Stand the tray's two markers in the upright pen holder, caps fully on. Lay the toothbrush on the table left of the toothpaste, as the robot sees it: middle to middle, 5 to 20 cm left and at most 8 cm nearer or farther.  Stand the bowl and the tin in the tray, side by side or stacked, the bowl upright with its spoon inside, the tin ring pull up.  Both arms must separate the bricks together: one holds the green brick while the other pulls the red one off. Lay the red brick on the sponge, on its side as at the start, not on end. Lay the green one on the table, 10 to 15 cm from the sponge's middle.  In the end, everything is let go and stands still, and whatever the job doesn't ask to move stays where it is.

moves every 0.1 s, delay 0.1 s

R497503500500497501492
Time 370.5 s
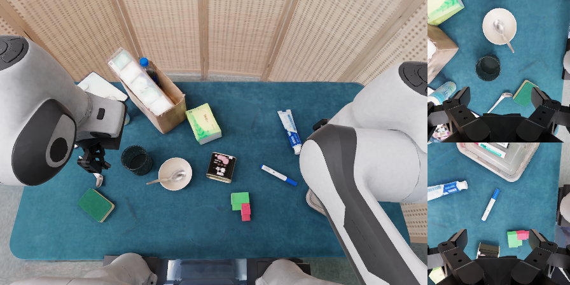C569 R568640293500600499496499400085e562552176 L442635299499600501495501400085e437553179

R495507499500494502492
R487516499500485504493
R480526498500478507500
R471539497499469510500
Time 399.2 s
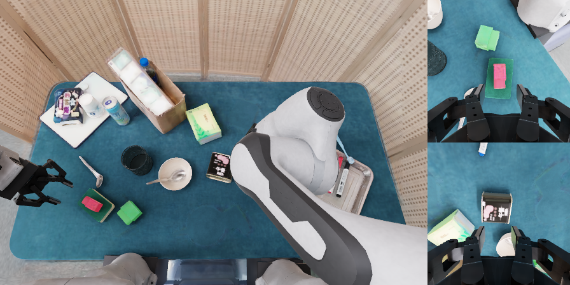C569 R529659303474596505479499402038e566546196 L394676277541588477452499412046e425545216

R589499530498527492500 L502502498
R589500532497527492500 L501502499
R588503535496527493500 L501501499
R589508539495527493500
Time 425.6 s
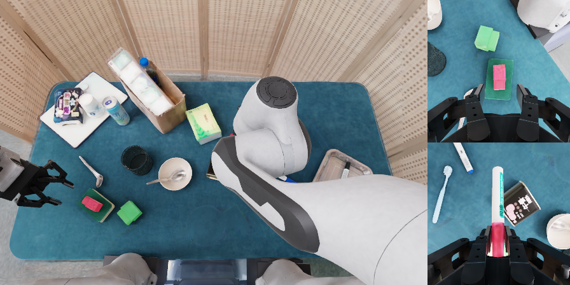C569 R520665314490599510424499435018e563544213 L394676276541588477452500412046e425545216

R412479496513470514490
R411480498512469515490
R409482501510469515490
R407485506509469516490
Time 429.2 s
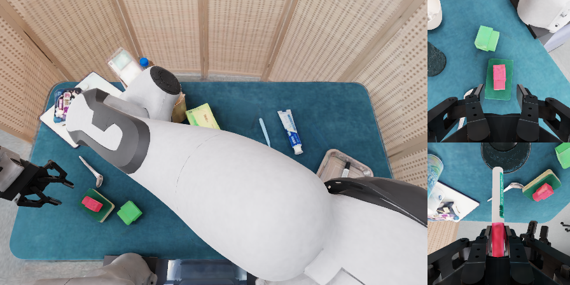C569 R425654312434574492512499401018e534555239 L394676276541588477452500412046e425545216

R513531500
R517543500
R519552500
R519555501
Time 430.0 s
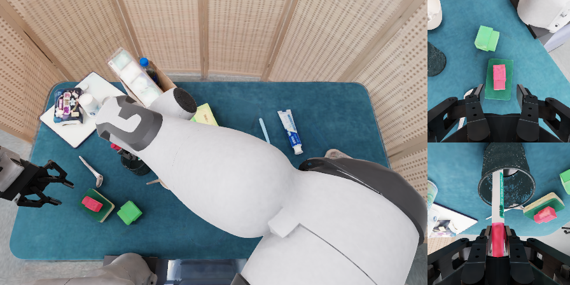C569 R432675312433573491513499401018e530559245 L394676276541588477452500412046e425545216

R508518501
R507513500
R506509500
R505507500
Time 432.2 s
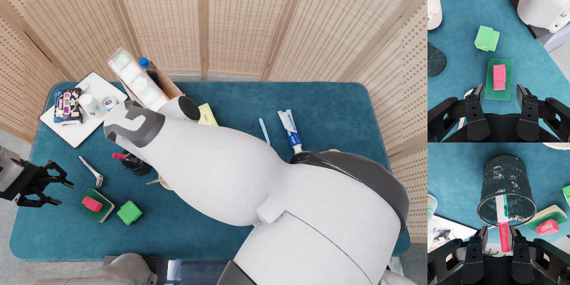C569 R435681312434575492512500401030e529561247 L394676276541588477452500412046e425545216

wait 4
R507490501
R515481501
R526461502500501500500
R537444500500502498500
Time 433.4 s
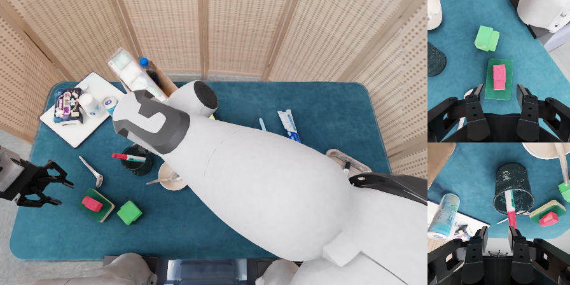C569 R449665318436577501501502400030e540553238 L394676276541588477452500412046e425545216

R605500487495529481500
R603505488494530481500
R601506489493530483500
R600506491493530484500
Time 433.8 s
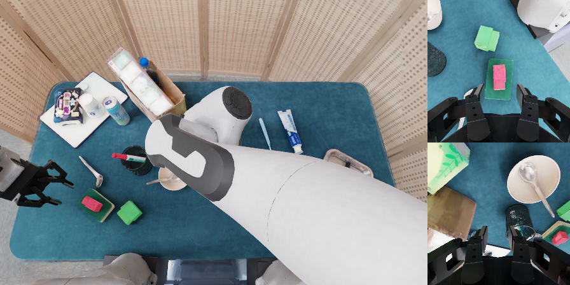C569 R474665317452587513477501403030e551547227 L394676276541588477452500412046e425545216

R600505492492530485500
R600505493491531485500
R598506492489531486500
R596507491488531486500
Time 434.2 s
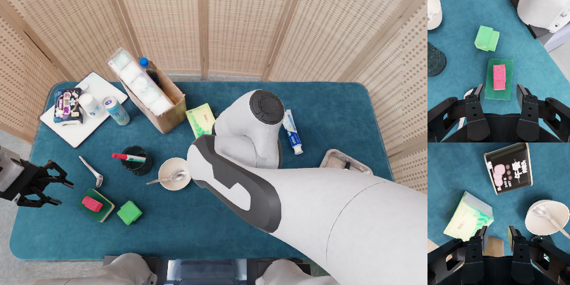C569 R507668318474595518446501416030e559545219 L394676276541588477452500412046e425545216

R595508491487531487500
R594510491486531487500
R593511492485531488500
R593512493485531488500
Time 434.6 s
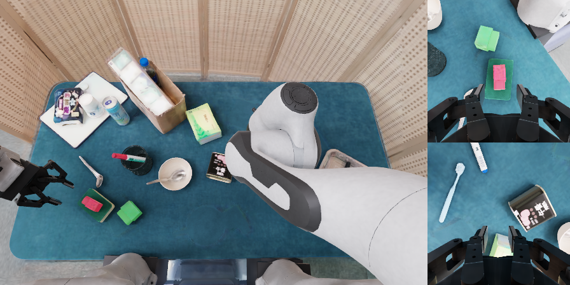C569 R532670318488599512426499433030e562544216 L394676276541588477452500412046e425545216

R593513496484531489500
R593514500483531490500
R594518503481531492500
R595523506480531493500
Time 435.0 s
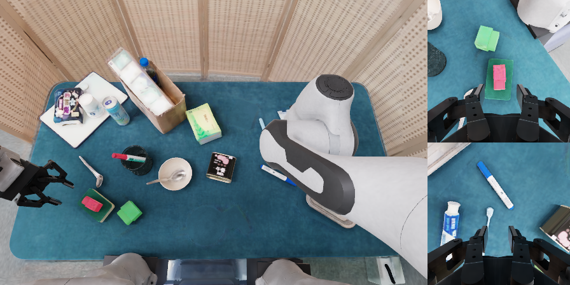C569 R563673314499600498408499462030e564545218 L394676276541588477452500412046e425545216

R596526507479531494500
R597529508478530494500
R597529508478530495500
R597529508477530496500
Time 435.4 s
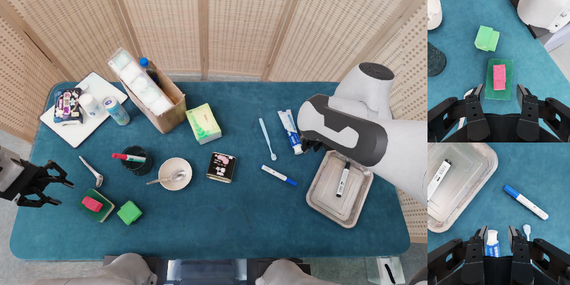C569 R586678314498599483401496488030e567546230 L394676276541588477452500412046e425545216

R596529508478529497500
R593528508478529499500
R581526509481527500500
R572524509483525501500
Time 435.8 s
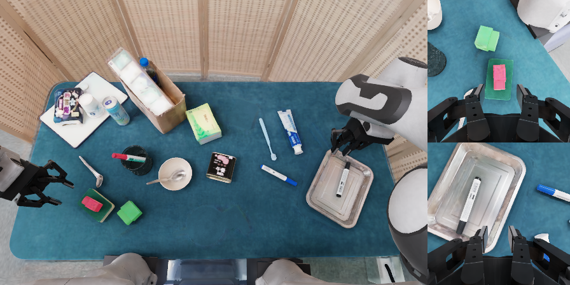C569 R613684314492594466401497516030e576554248 L394676276541588477452500412046e425545216

R554519509486519501500
R540514508488515500500
R530509507490512500500
R525506505492511499500
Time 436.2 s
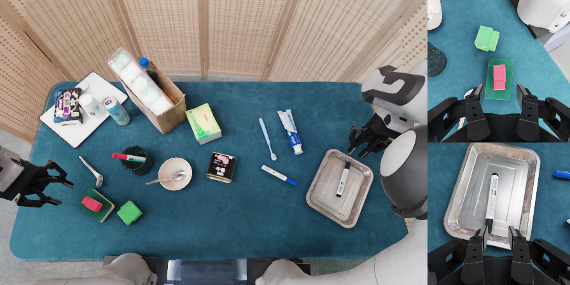C569 R632691315481588457407497536030e585566263 L394676276541588477452500412046e425545216

R518503504493508499500
R513501502495506498500
R508500501495505498500
R505500500496504498500
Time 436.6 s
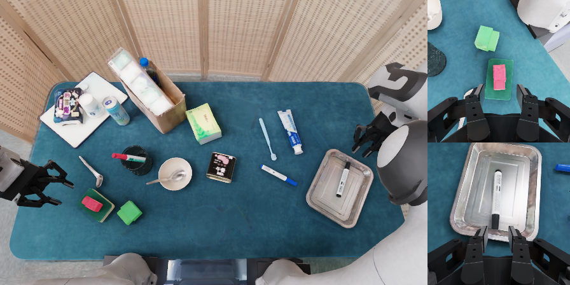C569 R636692317478587456408497540030e588570266 L394676276541588477452500412046e425545216

R505499499496504498500
R505500499496504498500
R505500500496503498500
R504501500497502499500
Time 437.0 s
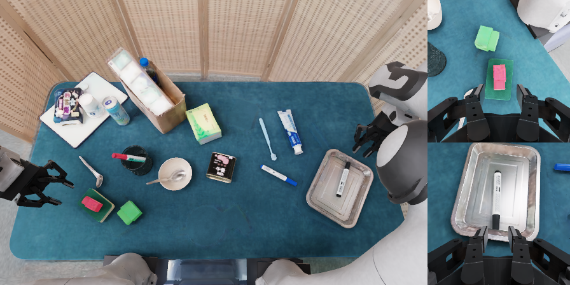C569 R637691317477586455409498542030e588571266 L394676276541588477452500412046e425545216

R502501501
hold
hold
hold
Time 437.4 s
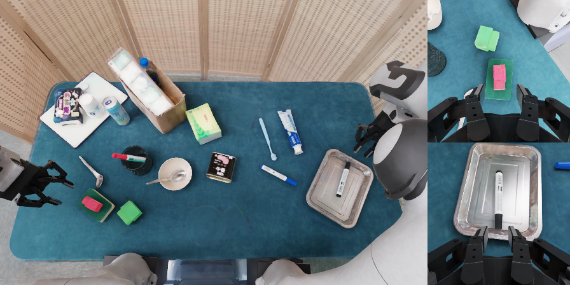C569 R638692317477585453410500544030e589572268 L394676276541588477452500412046e425545216

hold
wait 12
R497507494
R495514490
R492527483
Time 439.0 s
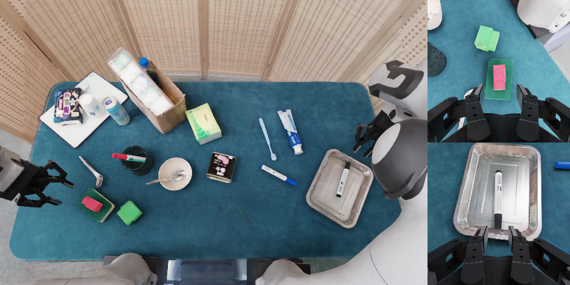C569 R637692317477585453410500544030e588573268 L394676276541588477452500412046e425545216

R490538479
R490539479
R491537481
R493530487
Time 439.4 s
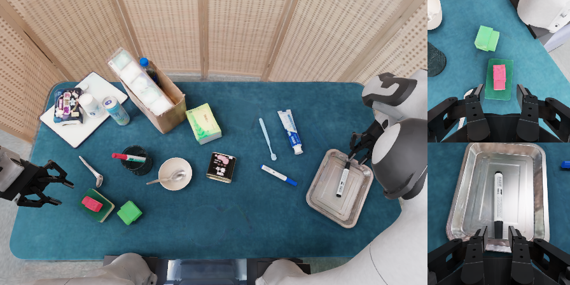C569 R635700311476585452411500545030e588573268 L394676276541588477452500412046e425545216

R495525492
R497520496
R498517499
R499515500
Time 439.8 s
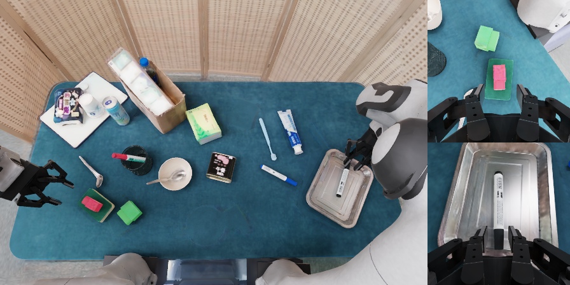C569 R633704307476585452411500545030e588573268 L394676276541588477452500412046e425545216

R500513501
R500512502
R500512502
R500512502
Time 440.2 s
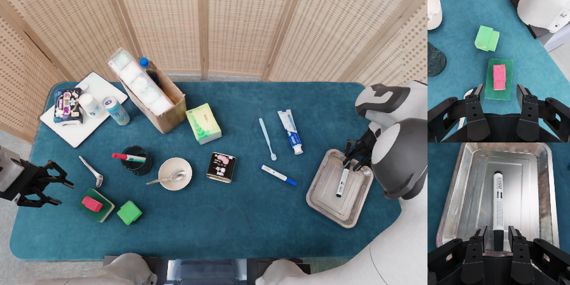C569 R633705307476585453411500545030e588573268 L394676276541588477452500412046e425545216

R500511501
R500508501
R501504500
hold
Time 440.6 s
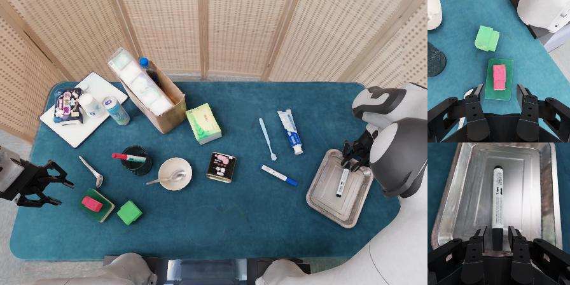C569 R633708307477585453410500544030e589574269 L394676276541588477452500412046e425545216

R501498501
R501498501
R501498501
R501498501
R501498501
R501498501
R501498501
R501498501
R501498501
R501498500
hold
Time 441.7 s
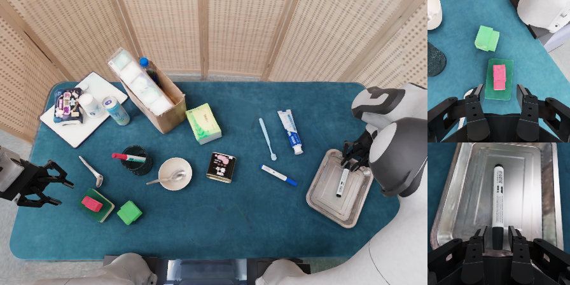C569 R633708308477586453410500543030e589574269 L394676276541588477452500412046e425545216

hold
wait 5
R499499500500501500470
R499499500500501500470
R499499499500501500472
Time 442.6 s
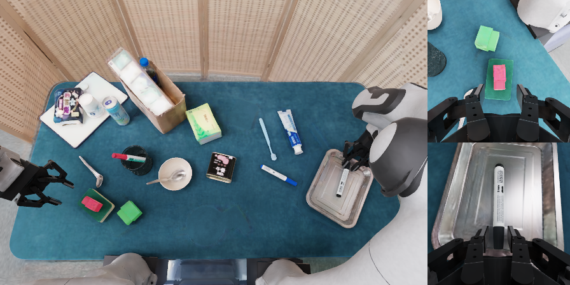C569 R633708308477586454410500544022e589574269 L394676276541588477452500412046e425545216

R499499499500500500484
R499499499500500500484
R499499499500500500484
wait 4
R499488499
R499476499
R488456499502497499490
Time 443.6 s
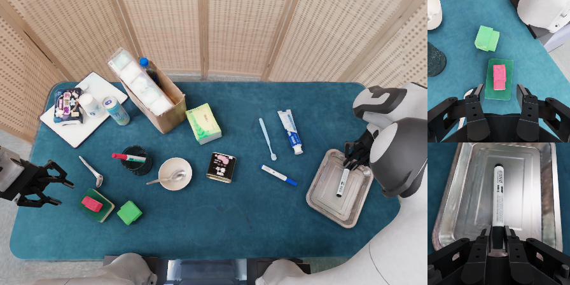C569 R633707308477586454410500544016e588573268 L394676276541588477452500412046e425545216

R478440499504493498490
R454440497508485496490
R434446493511478494490
R418458489514473493490
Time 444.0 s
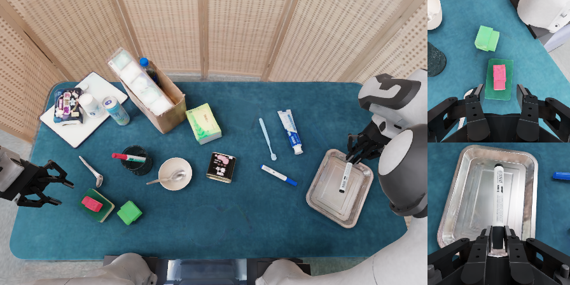C569 R627692310479588457408497539016e583564260 L394676276541588477452500412046e425545216

R411468488516470493490
R410474487517469494490
R413475488518470494490
R417475490519471496490
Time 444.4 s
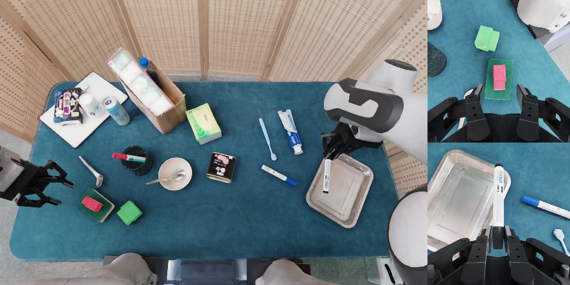C569 R599681310493594466401496511016e571550241 L394676276541588477452500412046e425545216

R419475492520471497490
R419475494520471498490
R419475495520470499490
R418476496519470501490
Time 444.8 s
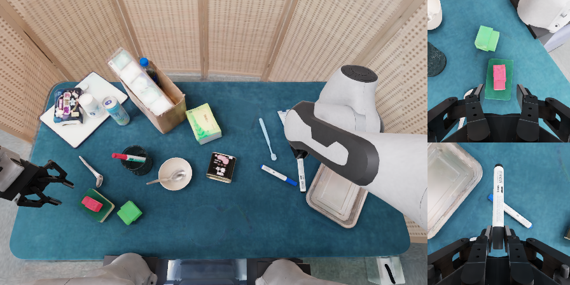C569 R576675308499598480401497487016e566545223 L394676276541588477452500412046e425545216

R417477497519470503490
R415478498519470506490
R413479499518470508490
R412479499517470509490
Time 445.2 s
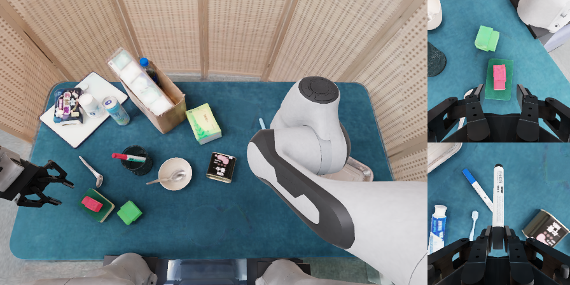C569 R547667307499600500411499454016e564544208 L394676276541588477452500412046e425545216

R411480499516471510490
R411481500515471511490
R410482500514471512490
R410484500513471513490
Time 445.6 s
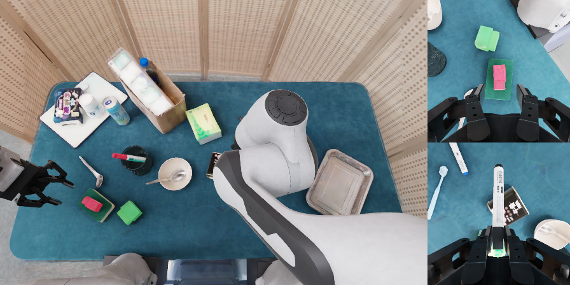C569 R519661307486598512429499430016e566545203 L394676276541588477452500412046e425545216

R409484501512471514490
R408486504511471514490
R406488508510471515490
R404491512508471515490
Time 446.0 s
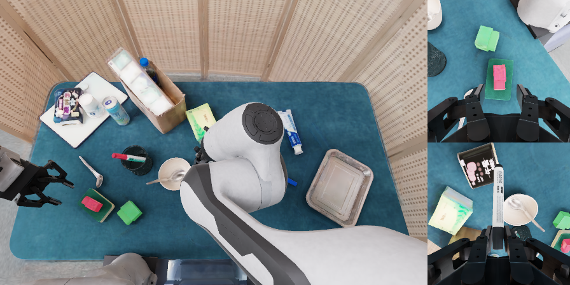C569 R493655303466593516453499412016e567545205 L394676276541588477452500412046e425545216

R402495515507472514490
R401498517506472514490
R400499517505472514490
R403501516503474513490
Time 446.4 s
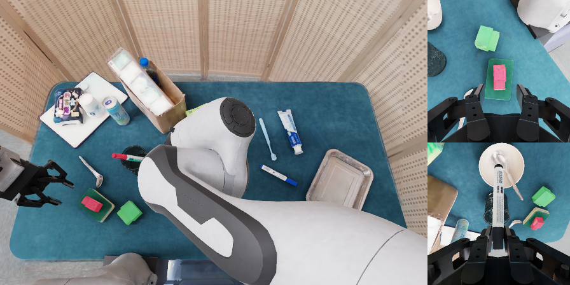C569 R466650301446584509482499402016e561544215 L394676276541588477452500412046e425545216

R407503515502475512490
R420506515501481509490
R431510514501487506490
R445513511501492504490
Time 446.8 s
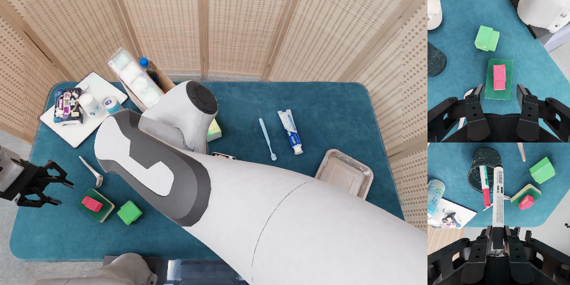C569 R443648302435576496506499400016e548547225 L394676276541588477452500412046e425545216

R454513508501495502490
R464512506501497501490
R471511505
R476510506
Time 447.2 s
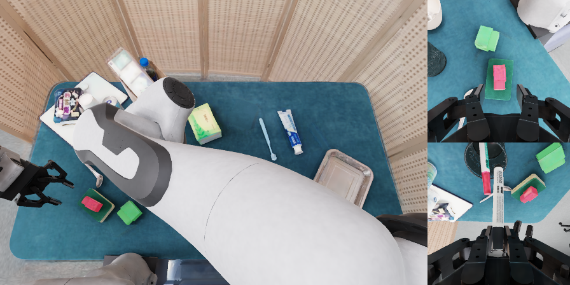C569 R432650303434575492511500401016e541549230 L394676276541588477452500412046e425545216

R480510506
R483509507
R486509507
R488508508
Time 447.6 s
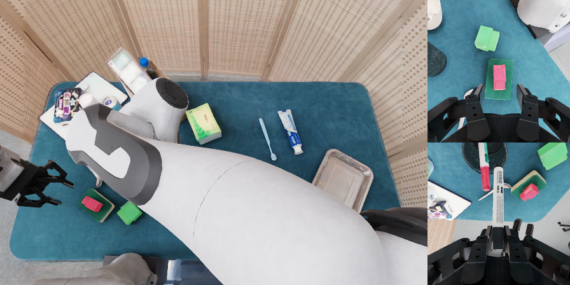C569 R430651302434574492512500401016e539550231 L394676276541588477452500412046e425545216

R488508507
R489508507
R489508507
R490508507
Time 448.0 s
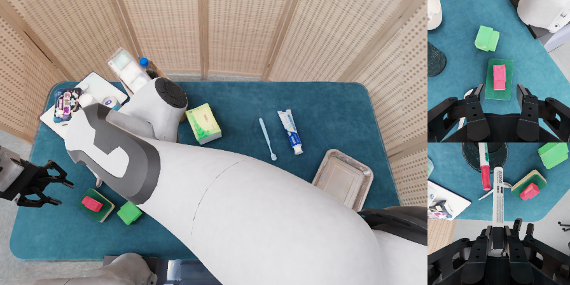C569 R429651302434574492512500401016e539551232 L394676276541588477452500412046e425545216

R492507506
R495504504
R498501502
R501498500
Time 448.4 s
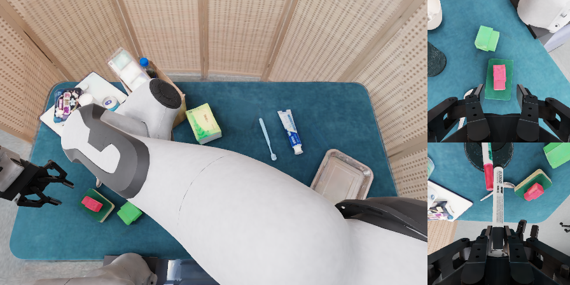C569 R426653304434575492511500401016e536552233 L394676276541588477452500412046e425545216

R502496499
R503497498
R503497498
R503497498
R503497498
R503497498
R503497498
R503497498
R503498498
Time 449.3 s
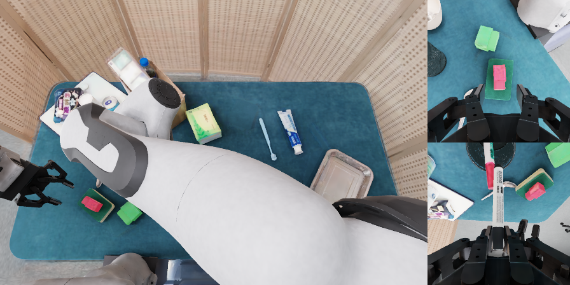C569 R426653305434575493511501401016e536552234 L394676276541588477452500412046e425545216

R503500498
R503501498
R503502497
R503502498
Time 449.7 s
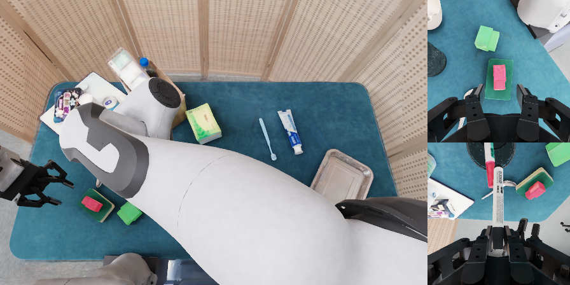C569 R426652305433574493511501401016e536552233 L394676276541588477452500412046e425545216

R502501498
hold
hold
hold
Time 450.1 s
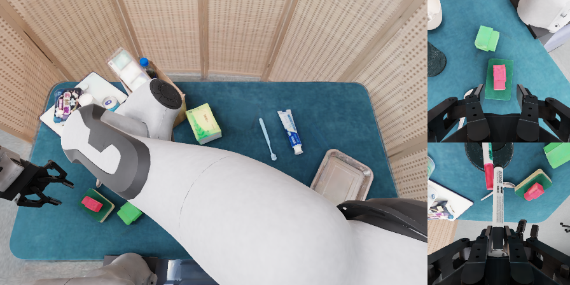C569 R427653304434575493511501401016e536552233 L394676276541588477452500412046e425545216

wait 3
R503510501
R506520501
R510533502
R513544504
R513551507
R511555509
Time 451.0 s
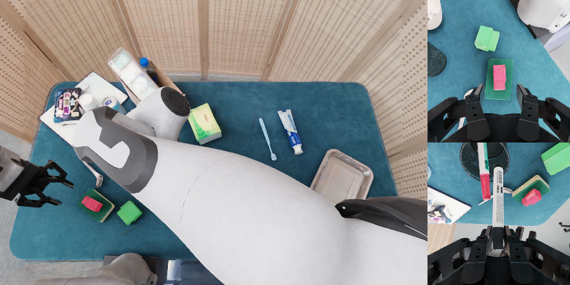C569 R429658303433574492512500401016e536552233 L394676276541588477452500412046e425545216

R508553509
R506549509
R503539508
R501531508
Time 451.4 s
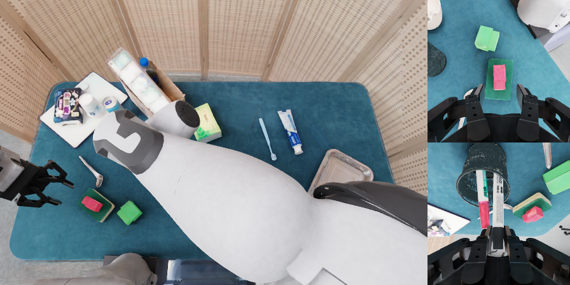C569 R434671303433574492512500401016e533555238 L394676276541588477452500412046e425545216

R499522508
R497517508
R496513508
R495511507
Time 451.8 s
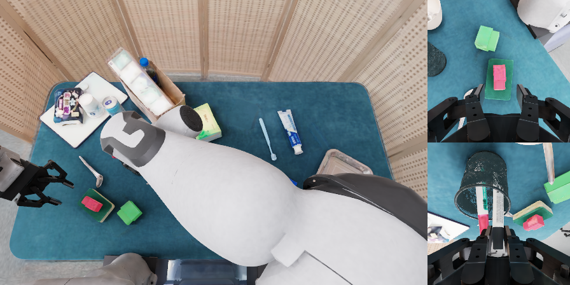C569 R436677303434574492512500401016e531556240 L394676276541588477452500412046e425545216

R495510507
R495509507
R495509507
R495509507
R495508507
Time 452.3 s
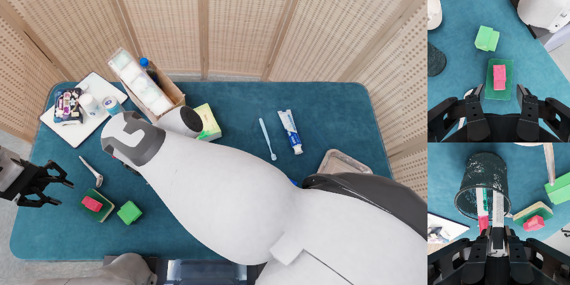C569 R436678303434574492512500401016e531557240 L394676276541588477452500412046e425545216

R494506507
R494503506
R495501505
R497499502
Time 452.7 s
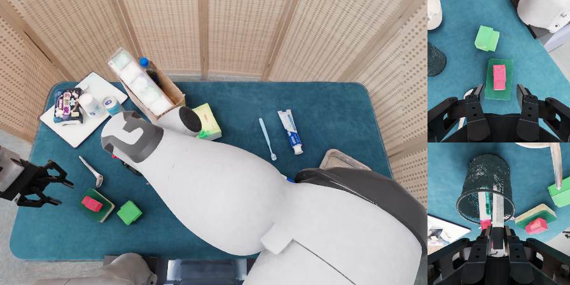C569 R435680305434575493511500401016e529558242 L394676276541588477452500412046e425545216

R499498500
R501498499
R502498498
R502498498
R502498498
R502498498
R502498498
R502498498
R502498498
R502498498
R502498498
R502498498
R502498498
R502498498
R502499498499500500514
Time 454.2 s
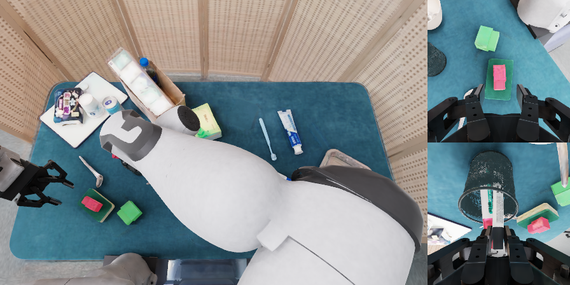C569 R434680305434574493511501401016e529559242 L394676276541588477452500412046e425545216

R502499498499500500514
R502500498499500500514
R501500499499500500506
hold
